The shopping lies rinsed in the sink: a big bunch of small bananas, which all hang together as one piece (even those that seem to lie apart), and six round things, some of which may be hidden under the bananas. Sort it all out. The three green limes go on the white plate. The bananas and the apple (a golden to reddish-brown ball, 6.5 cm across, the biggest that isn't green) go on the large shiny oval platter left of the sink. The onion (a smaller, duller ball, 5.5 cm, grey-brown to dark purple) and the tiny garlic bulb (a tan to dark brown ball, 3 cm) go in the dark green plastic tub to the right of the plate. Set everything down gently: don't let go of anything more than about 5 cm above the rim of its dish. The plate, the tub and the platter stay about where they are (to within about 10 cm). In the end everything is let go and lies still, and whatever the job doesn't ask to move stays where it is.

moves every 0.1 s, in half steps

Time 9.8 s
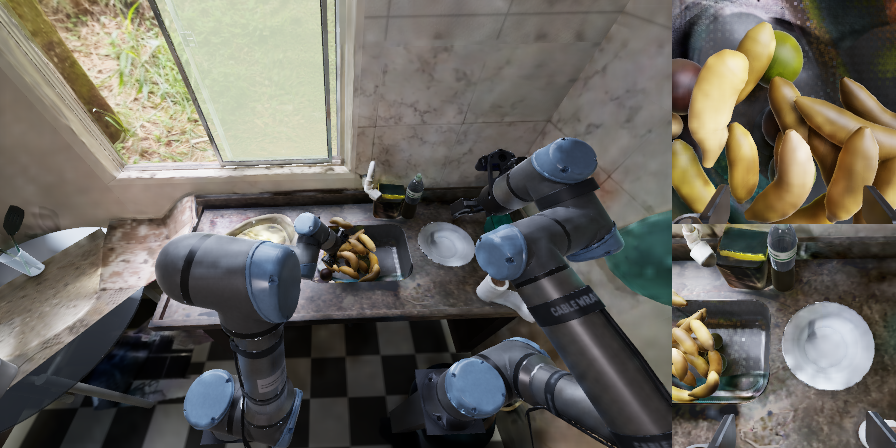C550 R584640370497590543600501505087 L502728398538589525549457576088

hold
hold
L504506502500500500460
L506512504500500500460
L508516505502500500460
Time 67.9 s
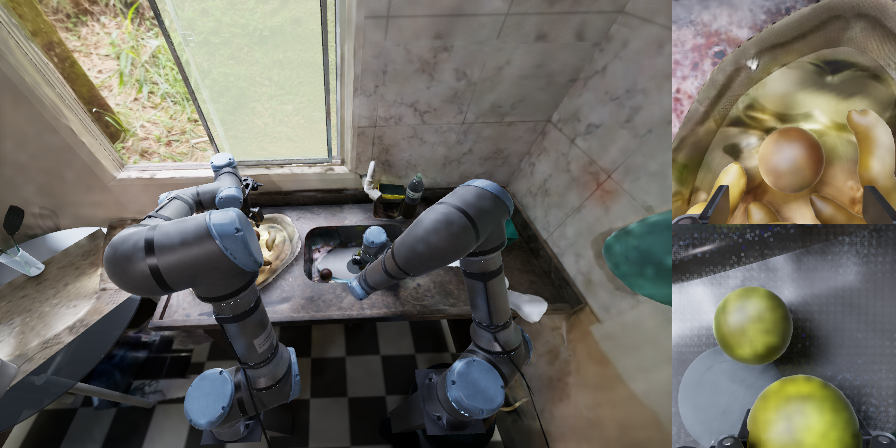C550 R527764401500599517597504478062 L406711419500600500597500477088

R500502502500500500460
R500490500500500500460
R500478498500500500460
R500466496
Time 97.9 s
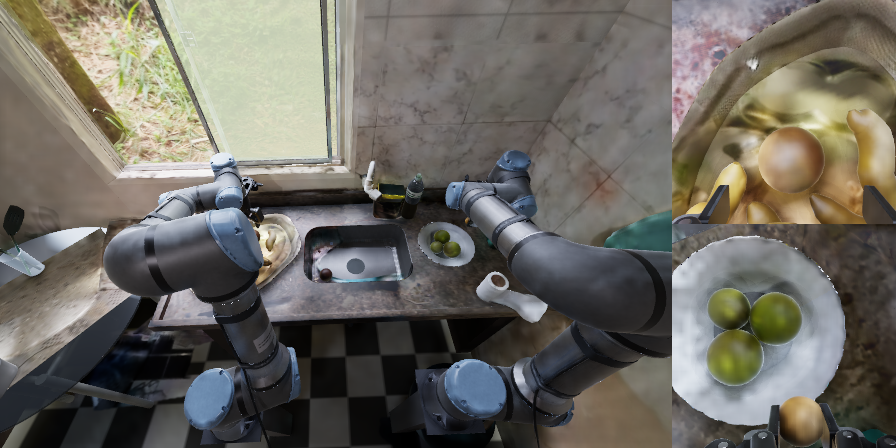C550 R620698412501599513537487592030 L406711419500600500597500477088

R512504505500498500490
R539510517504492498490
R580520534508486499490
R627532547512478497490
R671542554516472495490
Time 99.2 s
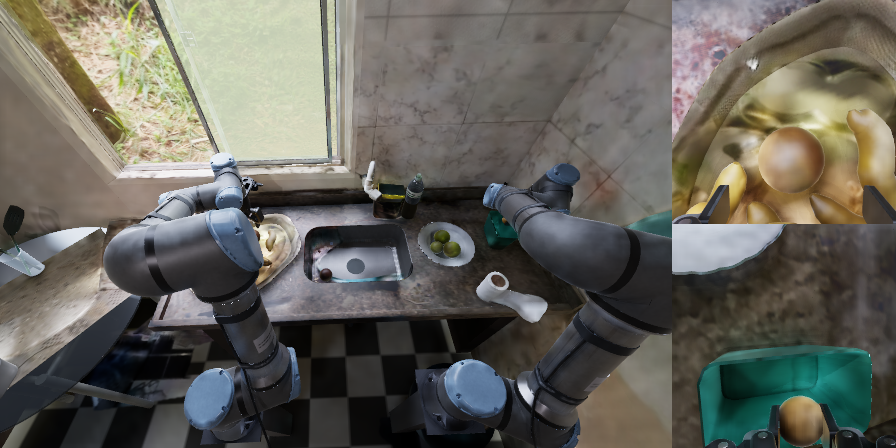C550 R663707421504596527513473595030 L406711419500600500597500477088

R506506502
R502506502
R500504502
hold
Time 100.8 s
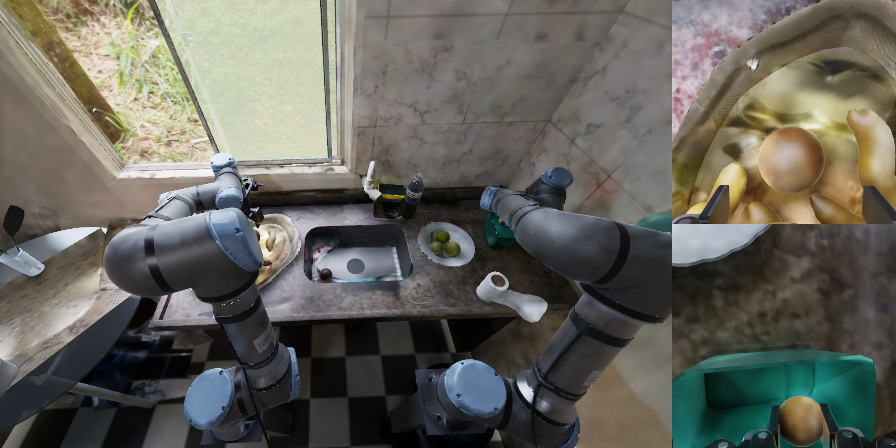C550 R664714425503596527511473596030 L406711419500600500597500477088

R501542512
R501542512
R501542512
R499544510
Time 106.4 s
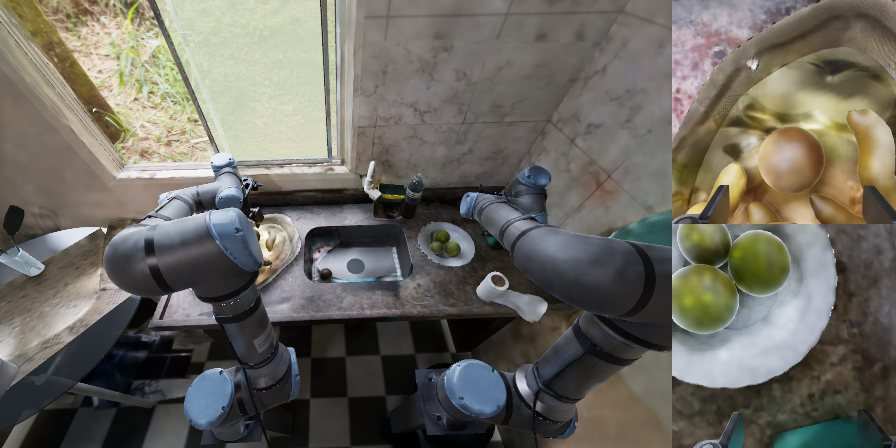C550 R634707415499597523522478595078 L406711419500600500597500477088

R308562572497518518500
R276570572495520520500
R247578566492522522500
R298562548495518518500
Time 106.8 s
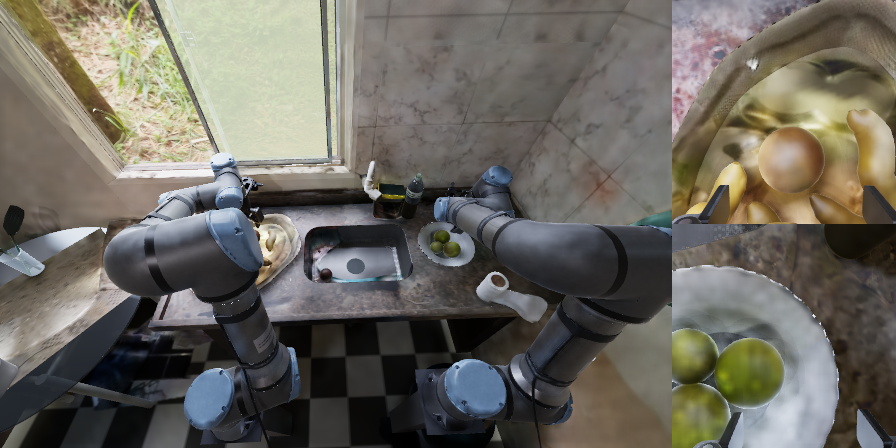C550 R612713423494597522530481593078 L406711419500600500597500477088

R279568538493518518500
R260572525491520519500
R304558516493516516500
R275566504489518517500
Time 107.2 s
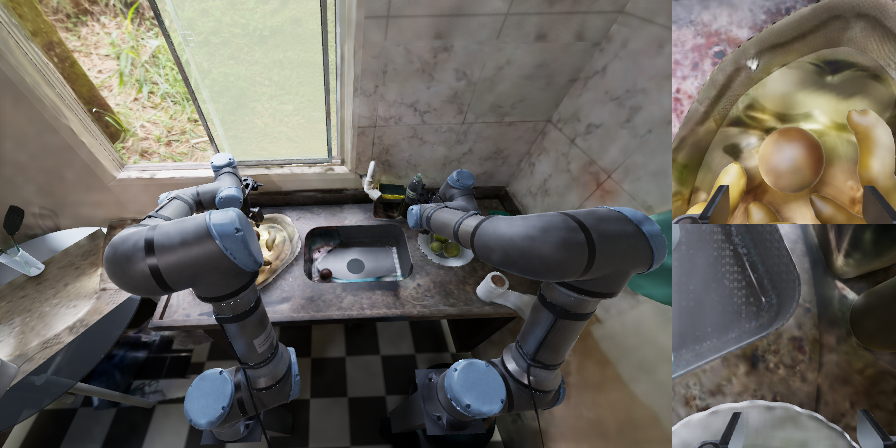C550 R582722427487597519539487591078 L406711419500600500597500477088

R254574488487520517500
R301560486489516513500
R275568472487520515500
R259572453483522515500
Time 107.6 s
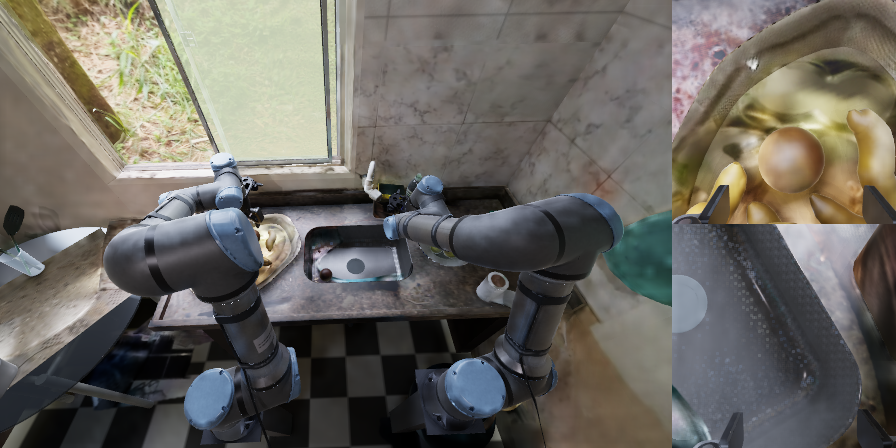C550 R559729426483597516546493589078 L406711419500600500597500477088

R307558458487518513500
R288564441483518513500
R279568424483520511500
R264574403479522511500
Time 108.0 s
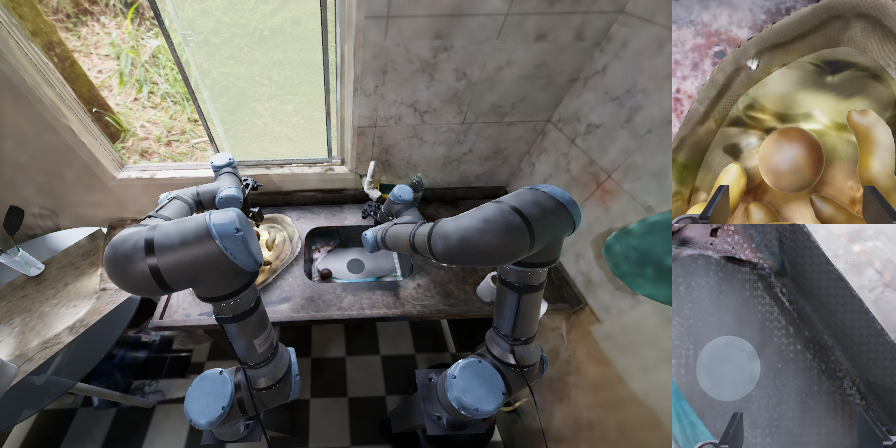C550 R529737419479597511554502584078 L406711419500600500597500477088

R313560418483516509500
R318560407483516507500
R329558401483516507500
R331558392481518507500
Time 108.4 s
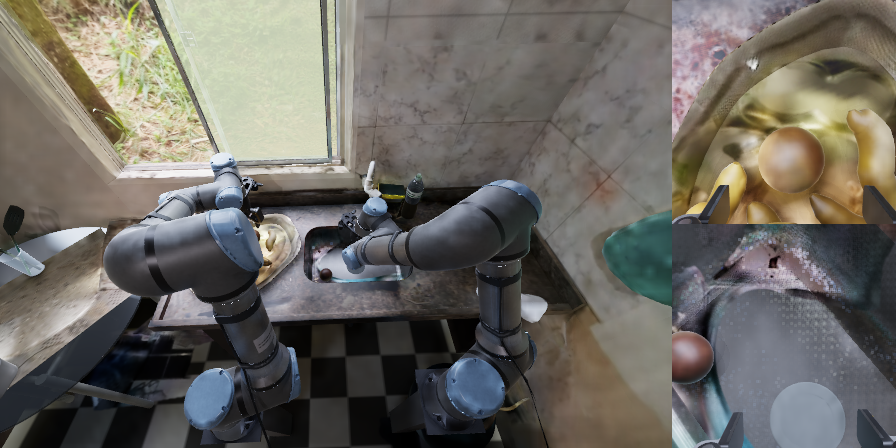C550 R506745408476597506560510579078 L406711419500600500597500477088

R341556390482516505500
R361550396484516503500
R388542412486512503500
R421530434490508501500
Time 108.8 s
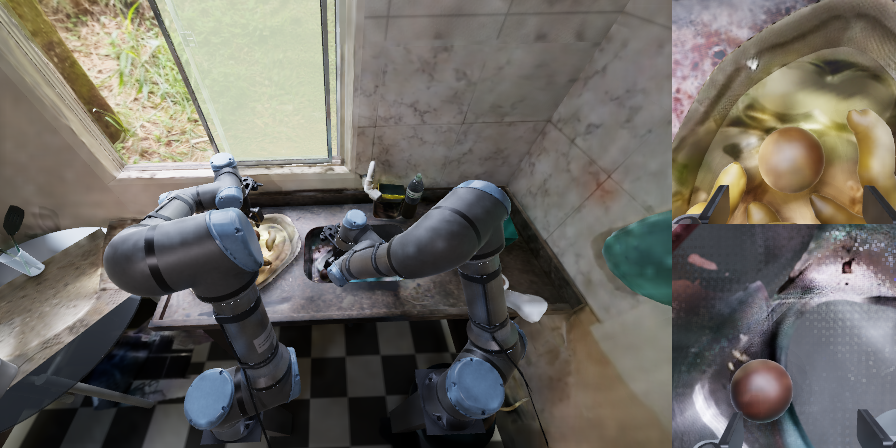C550 R489750396475597501565516574078 L406711419500600500597500477088

R449520456494506502500
R472512476
R487508487
R494506494
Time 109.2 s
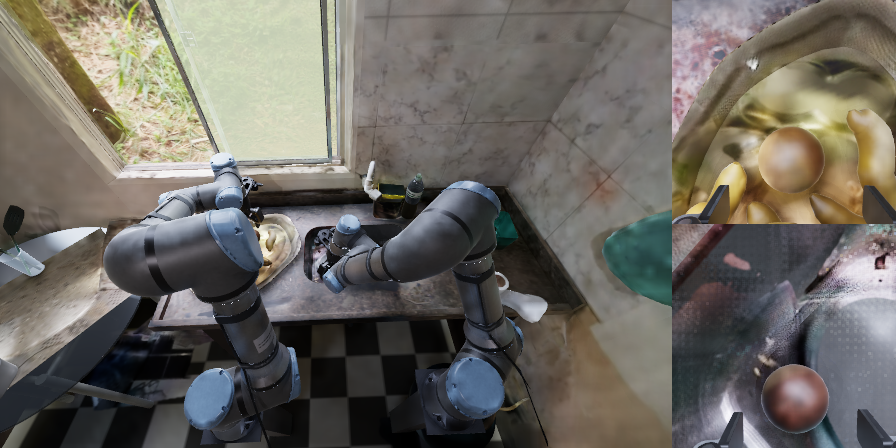C550 R484752392474597499566518573078 L406711419500600500597500477088

R496504498
hold
hold
hold
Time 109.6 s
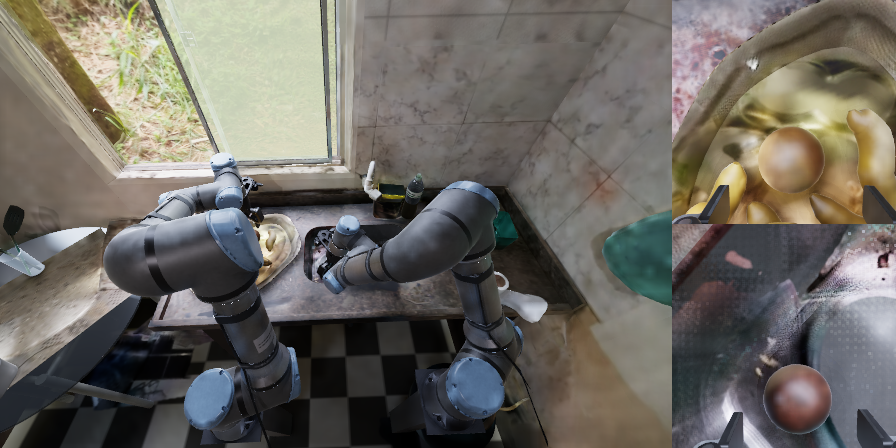C550 R484753391474597499566518573078 L406711419500600500597500477088

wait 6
R500510500
R496520500
R494528500
R492536499
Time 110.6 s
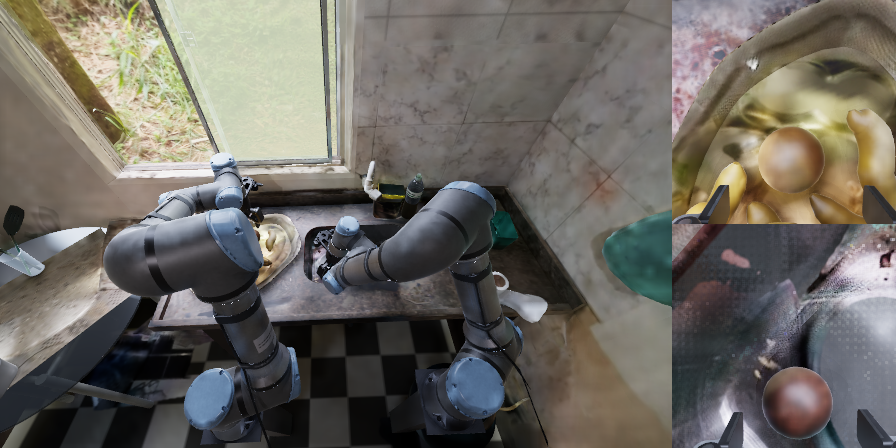C550 R483754392474597499566518573078 L406711419500600500597500477088

R490538499
R488540499
R490532499
R492530499
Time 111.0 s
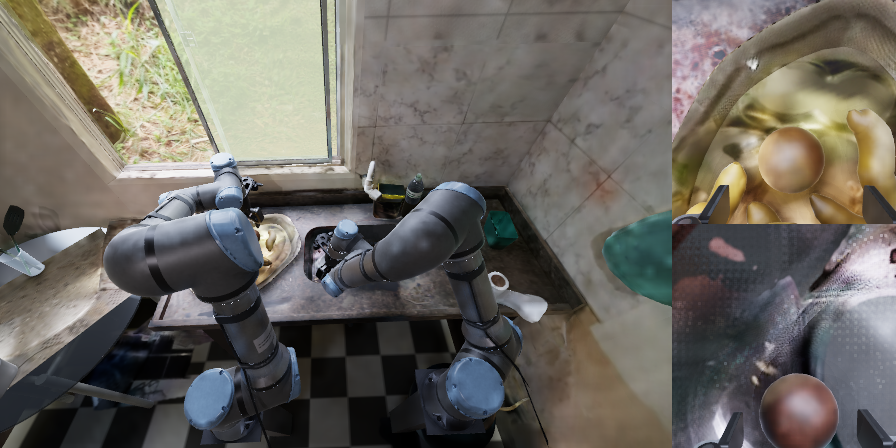C550 R482759392474597499566518573078 L406711419500600500597500477088

R492528499
R494526500
R492526499
R494526500
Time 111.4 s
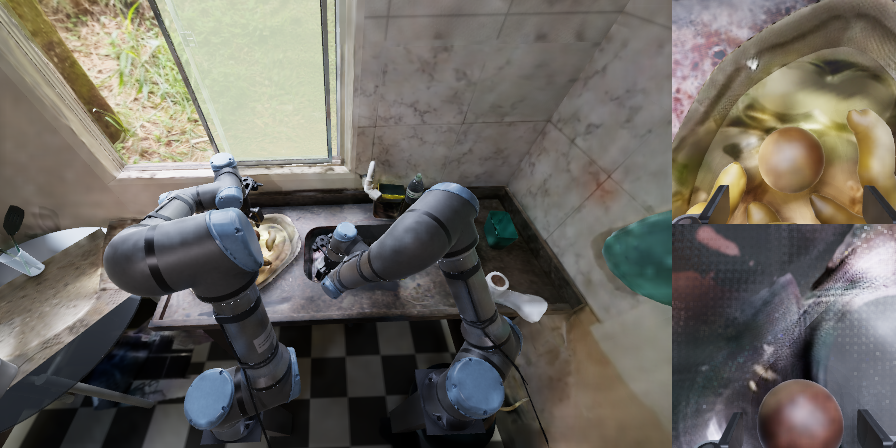C550 R481762392474597499566518573078 L406711419500600500597500477088

R494524500
R494520500500500500460
R496516498500500500460
R496510498500500500460
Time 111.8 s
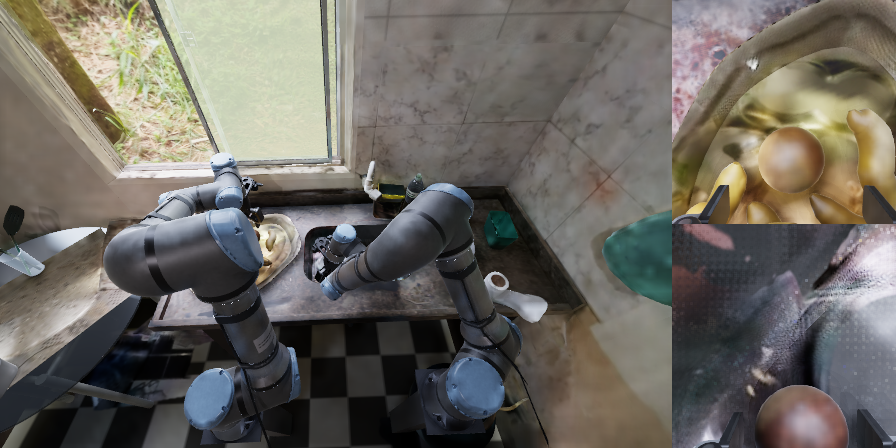C550 R481764392474597499566518573071 L406711419500600500597500477088

R498506498
R498504500500500500460
R500502498500500500460
R502490498500500500460
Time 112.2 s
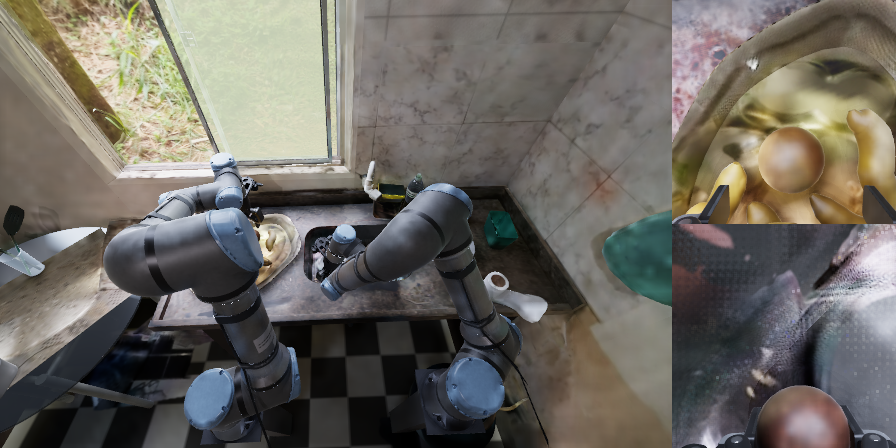C550 R480765392474597499566518573055 L406711419500600500597500477088

R506480498500500500460
R508468499
R512458499
R510466501
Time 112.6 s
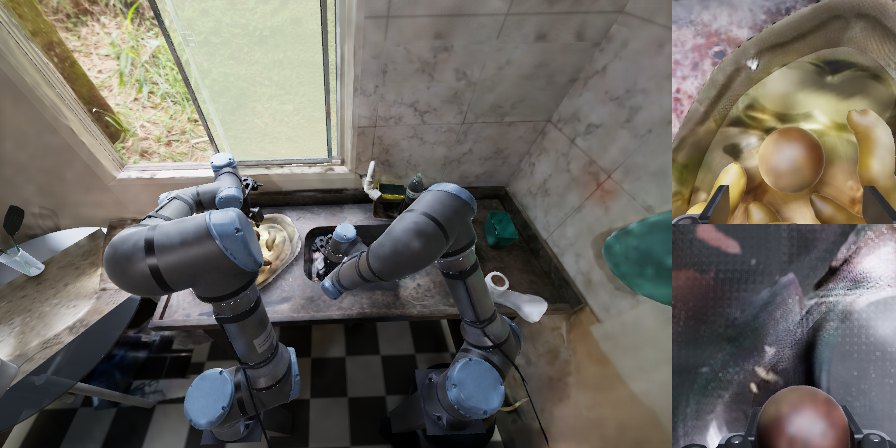C550 R481762392474597499566518573055 L406711419500600500597500477088

R508474501
R506484500
R504492500
R504494500
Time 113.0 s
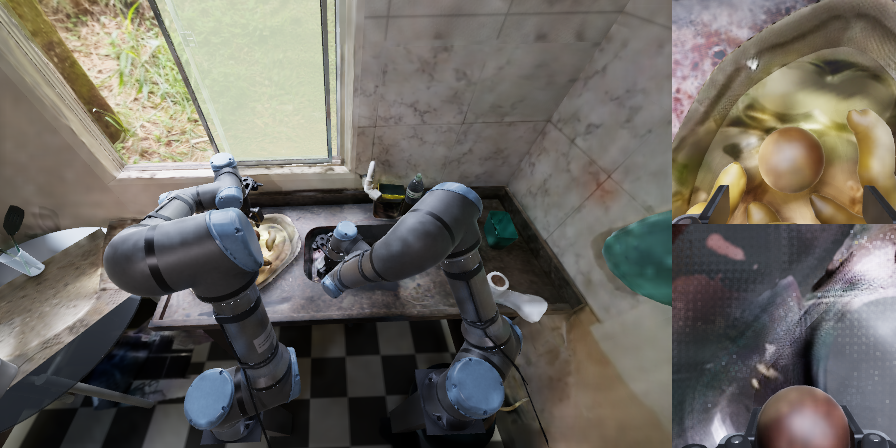C550 R482760392474597499566518573055 L406711419500600500597500477088

R502496500
hold
R508494505
R525486518502498498490
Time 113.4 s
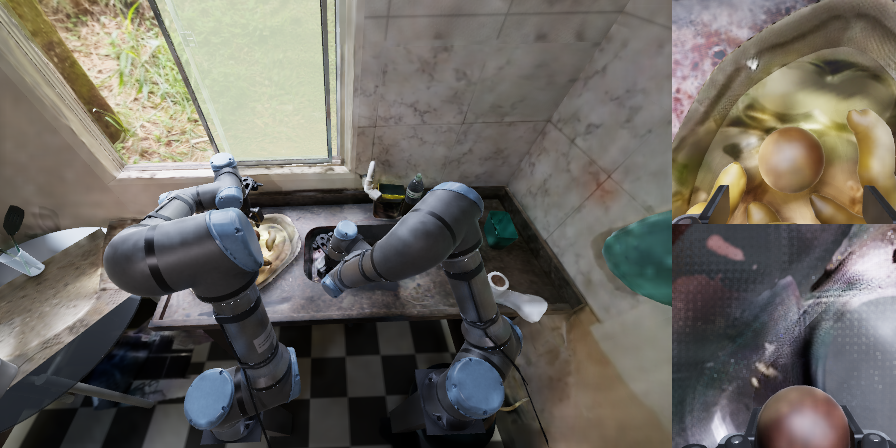C550 R482759392474597499566518573055 L406711419500600500597500477088

R553470538504494498490
R590450559506490496490
R629430579510486495490
R668410594512482495490
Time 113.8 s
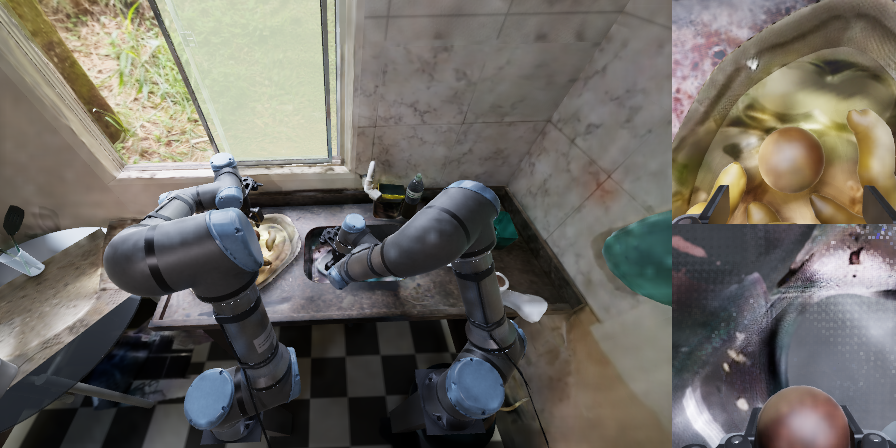C550 R489755396475597500564517575055 L406711419500600500597500477088

R703394601515480493490
R667414578512484495490
R691404574513482493490
R716394564513480491490
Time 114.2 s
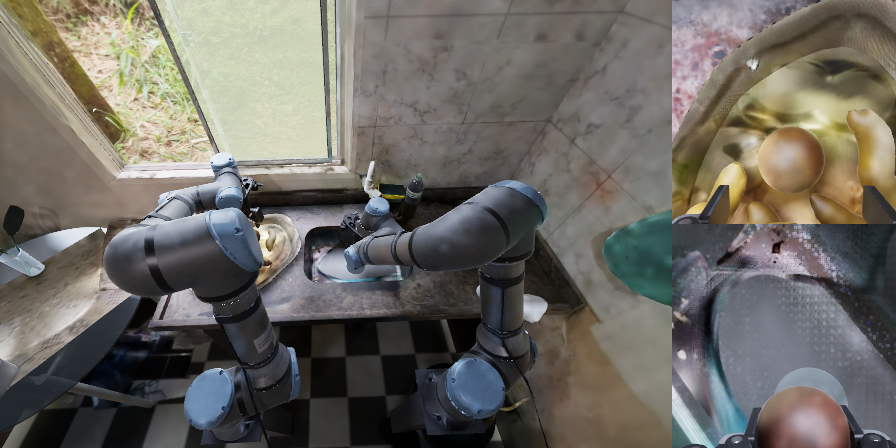C550 R514742408477597504558510581055 L406711419500600500597500477088

R675414549511482493490
R706402541511480491490
R729394527511478491490
R685414517509482493490
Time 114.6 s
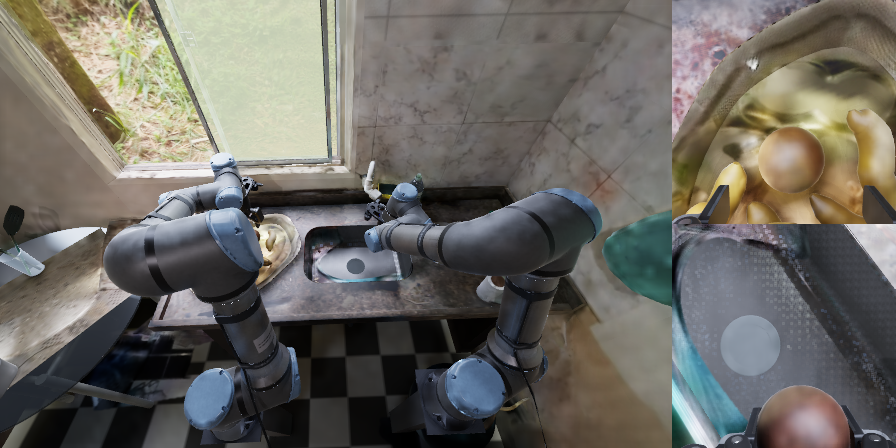C550 R535732413480598506552505585055 L406711419500600500597500477088

R708404505509480491490
R719400490509480491490
R735392473509478489490
R686414473507482490490
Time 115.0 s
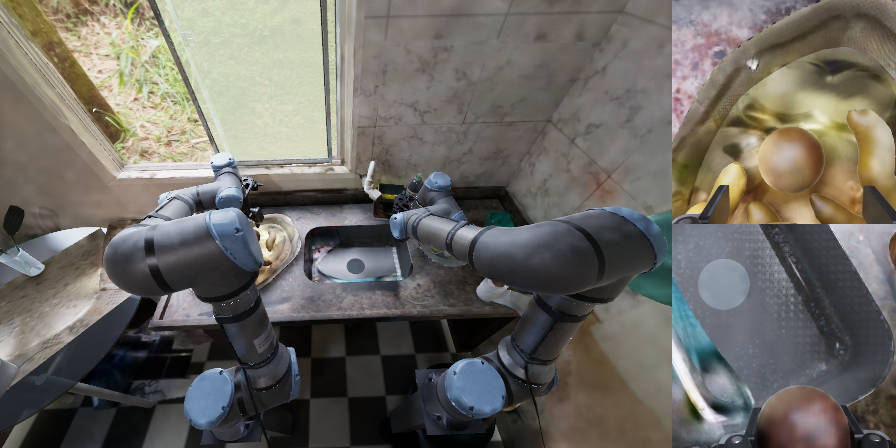C550 R565719413484598508544500590055 L406711419500600500597500477088

R681416463507482490490
R668422454505482492490
R658426449505484492490
R640434450503486492490
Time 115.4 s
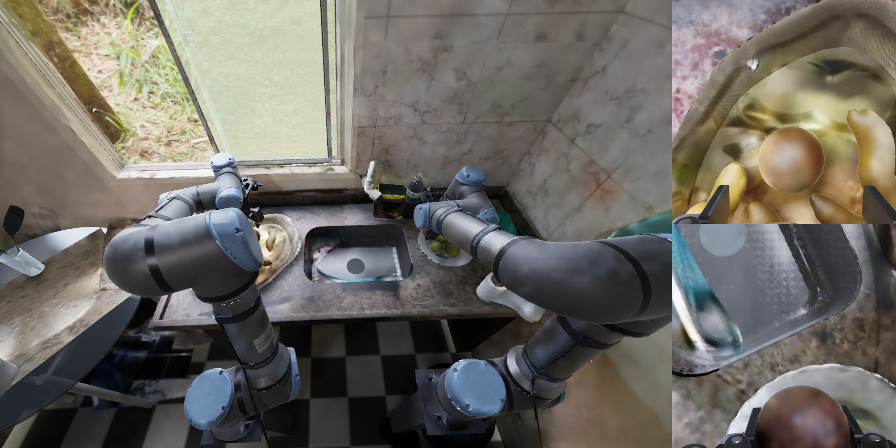C550 R585709408486599509537496593055 L406711419500600500597500477088

R605450459502490494490
R568466473502492496490
R539480485
R521490493
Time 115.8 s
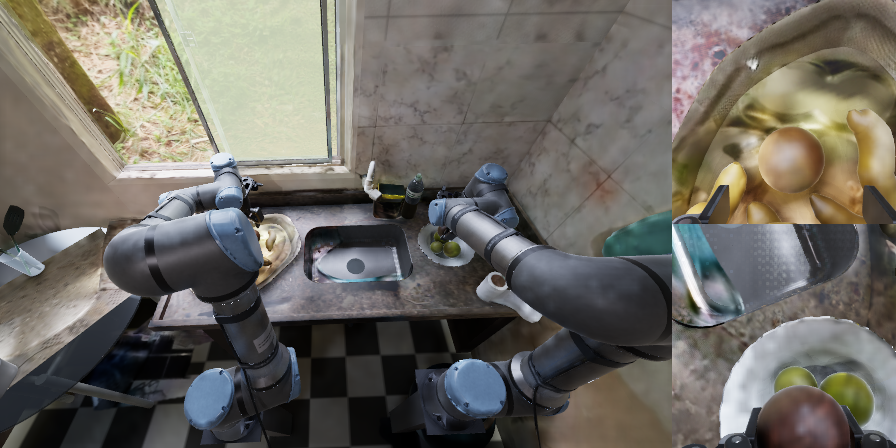C550 R595705404488599509534495594055 L406711419500600500597500477088

R510496499
R504498500
hold
hold
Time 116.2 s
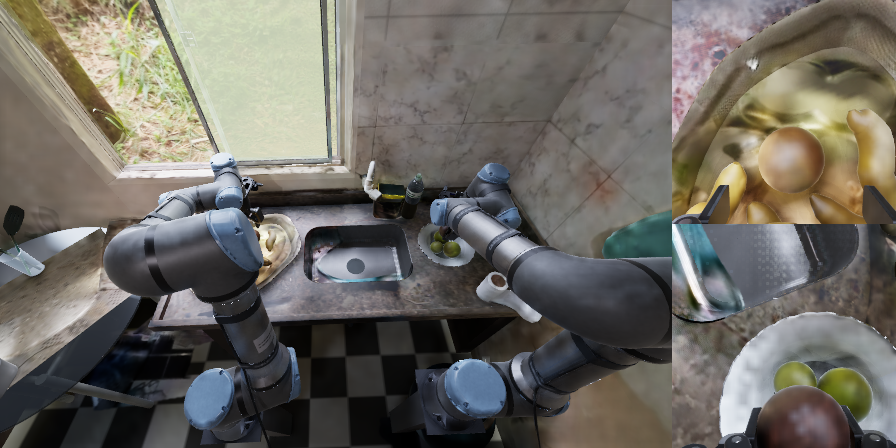C550 R596704403488599510533495594055 L406711419500600500597500477088

R507500509
R532498524496498496490
R571496547492494493490
R617496569489488489490
R664498584485484487490
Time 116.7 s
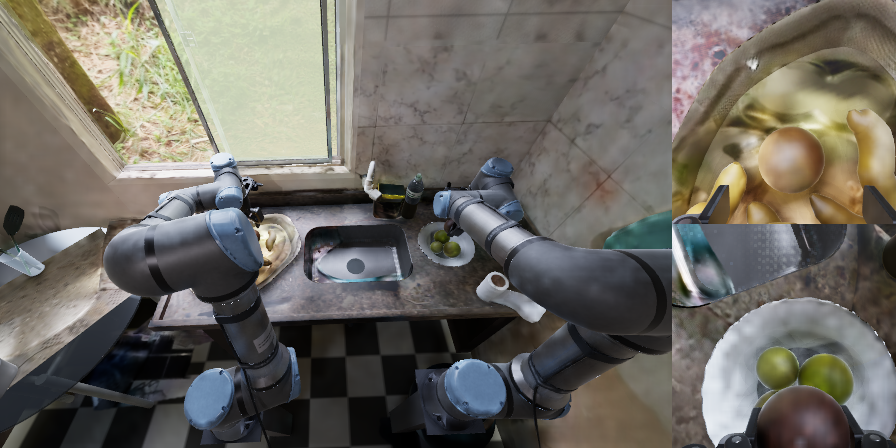C550 R604703408490599507531496595055 L406711419500600500597500477088

R708502589481480487490
R740508586477476486490
R692510562481480491490
R703516549478480492490
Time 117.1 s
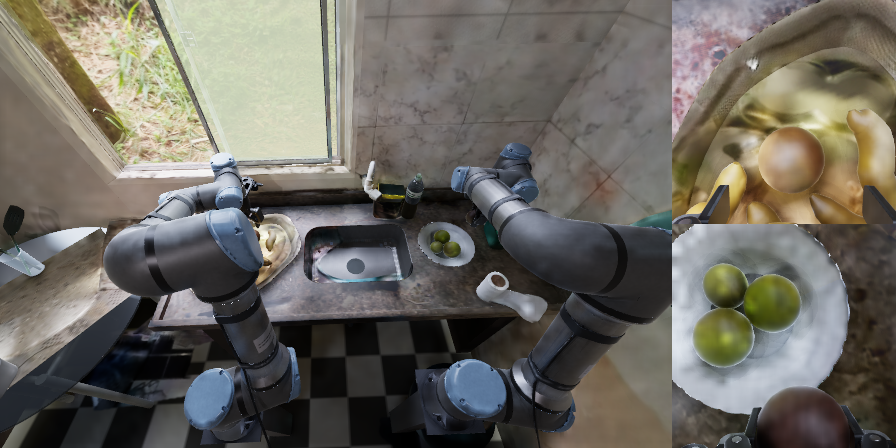C550 R629703418496600499522502598055 L406711419500600500597500477088

R704520533478480494490
R709524521478480496490
R694526512480482499490
R654522503484486499490
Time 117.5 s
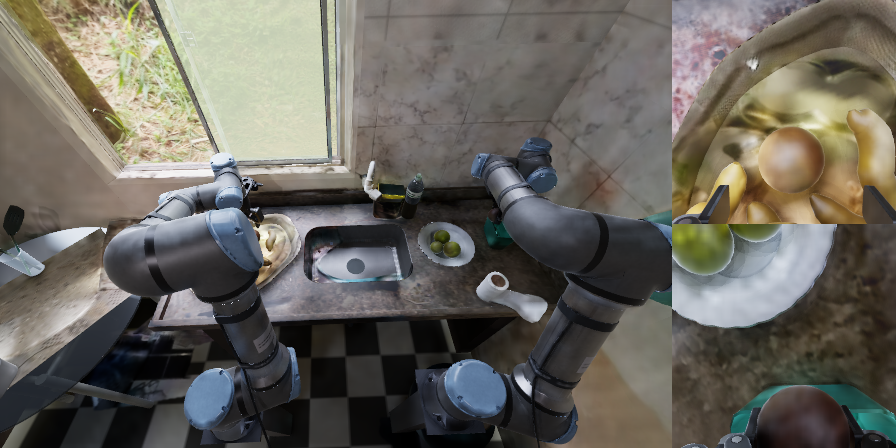C550 R653705422498599490514510598055 L406711419500600500597500477088

R602518499488490499490
R560512498492494499490
R530508498
R514506499
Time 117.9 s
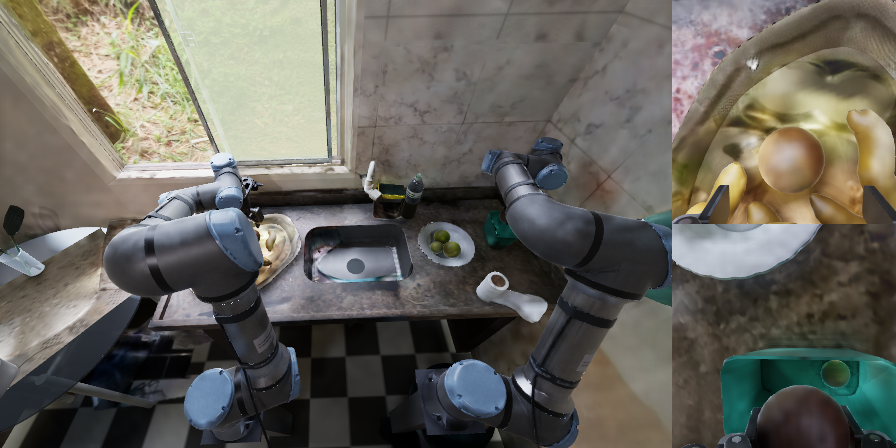C550 R663706422499599486511514598055 L406711419500600500597500477088

R506506500
R502504500
R500504500
hold
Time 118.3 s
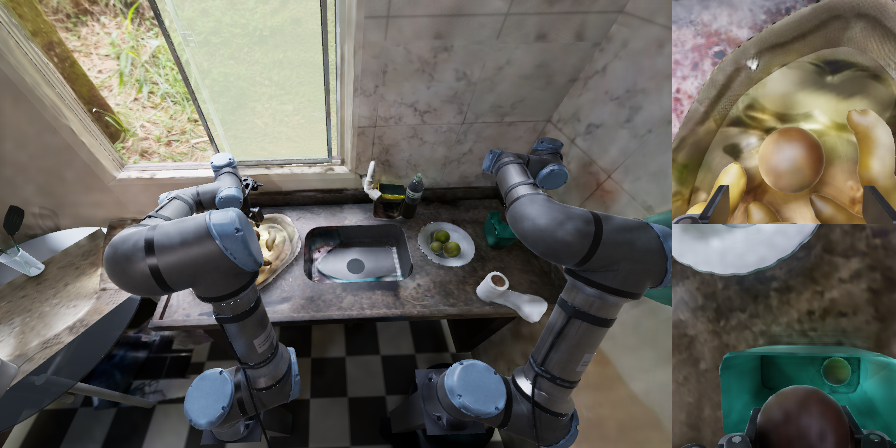C550 R664707422499599486511514598055 L406711419500600500597500477088

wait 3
R498510498
R498522498
R498532496
R498538496
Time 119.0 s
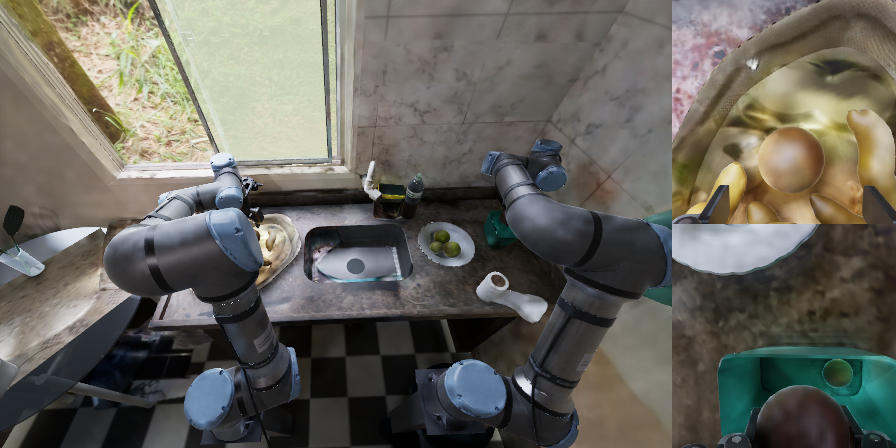C550 R663709421499599486511514598055 L406711419500600500597500477088

R498542494
R498544494
R499544492
R501544492
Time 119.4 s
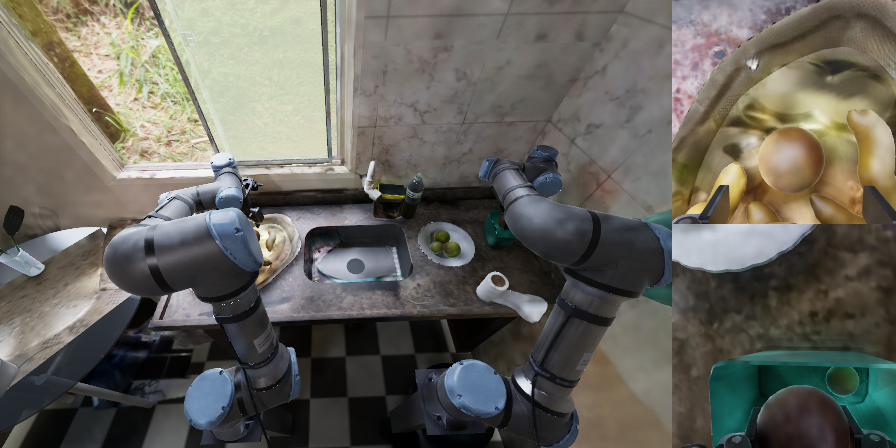C550 R663714421499599486511514598055 L406711419500600500597500477088

R501544492
R501544492
R501546492
R500546494
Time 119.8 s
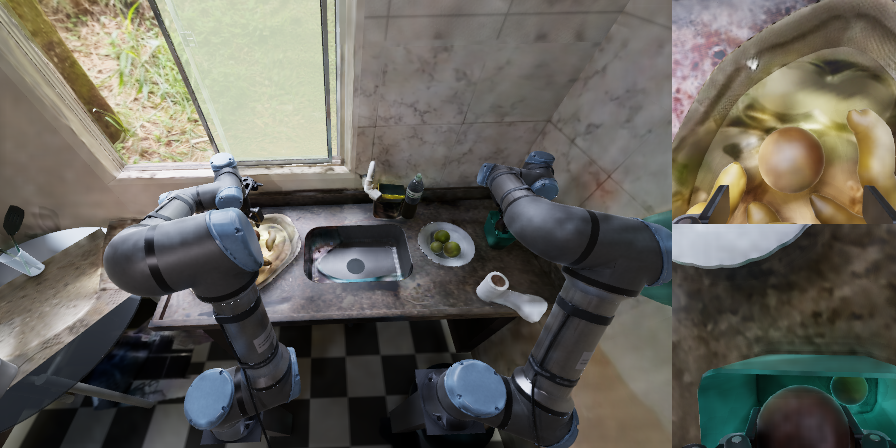C550 R663719420499599486511514598055 L406711419500600500597500477088

R500544494
R500542494
R500532494500500500514
R500524496500500500511
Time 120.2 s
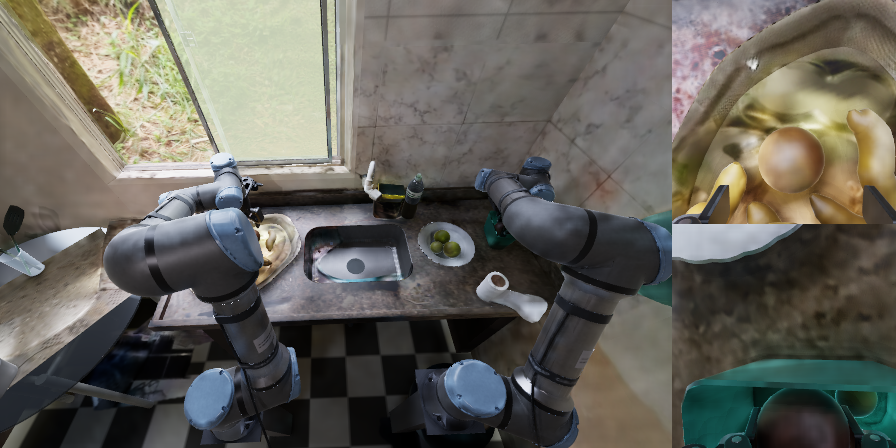C550 R663724419499599486511514598055 L406711419500600500597500477088

R500516496500500500511
R500510498500500500511
R500494500500500500506
R500482502
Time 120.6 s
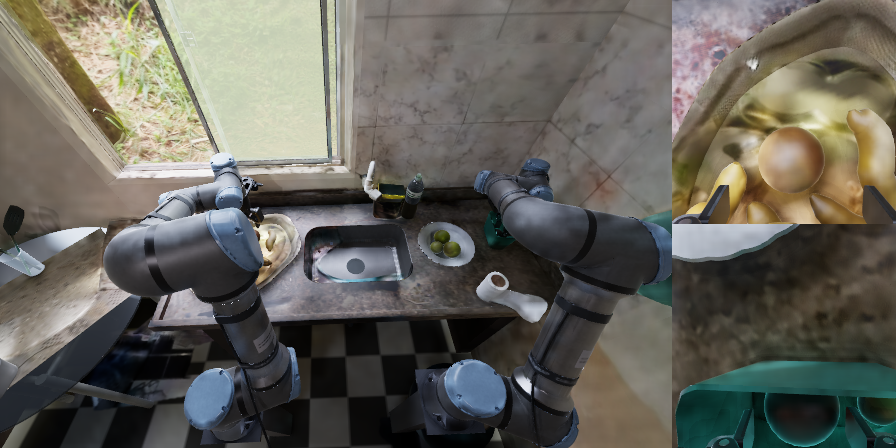C550 R663725419499599486511514598065 L406711419500600500597500477088

R502470502
R502460506
R502454506
R501452508
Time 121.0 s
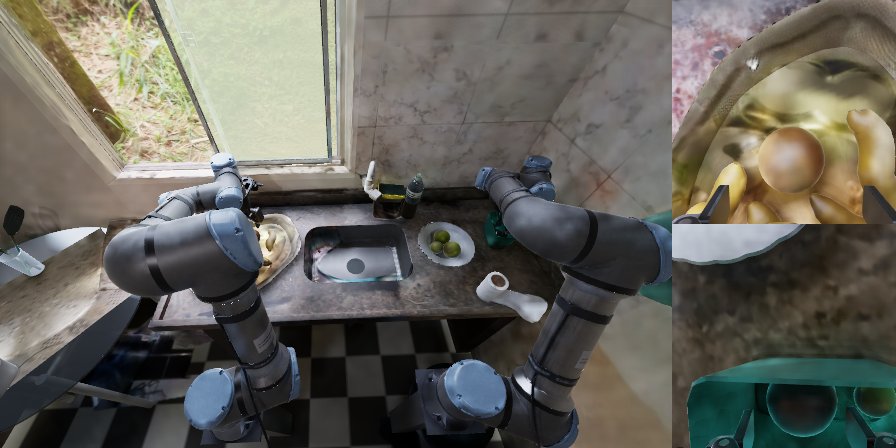C550 R663722419499599485511515598065 L406711419500600500597500477088

R501450508
R501450508
R500450506
R500450506
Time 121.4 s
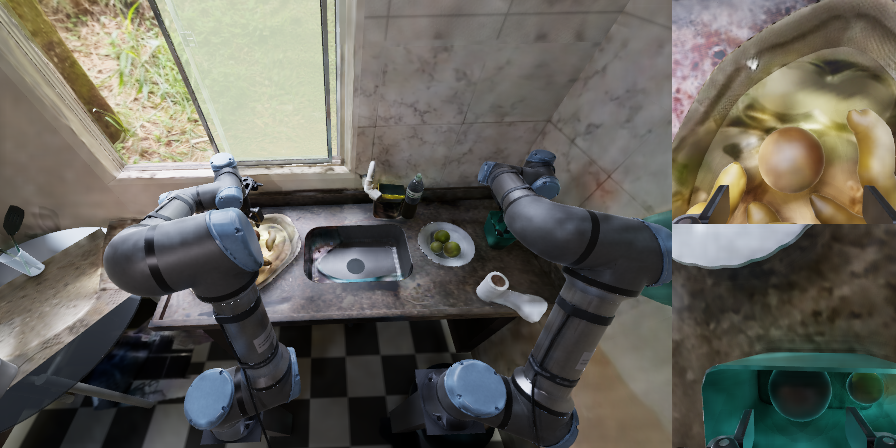C550 R663717420499599485511515598065 L406711419500600500597500477088

R500450506502500500522
R500450506502500500522
R500450506502500500522
R500450506502500500522
